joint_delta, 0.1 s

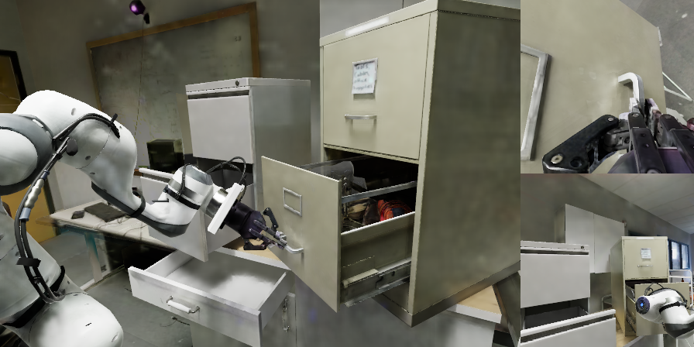R joints -2 -23 0 -148 -74 115 1, 429 -210 225, 17 -87 -47, -53 32 -78, 12. Camera -168 -551 589, 81 54 -24, 54 -84 -5

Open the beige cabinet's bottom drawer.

R542381547402581434489488
